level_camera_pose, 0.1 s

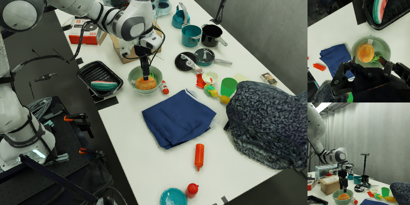R -41 812 747, 1 98 -18, -16 18 97, 88. Camera 929, 0 81 58, 100 0 0
R490703437501598482484518597088

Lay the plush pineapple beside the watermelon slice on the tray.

R490713436503598483484518597088
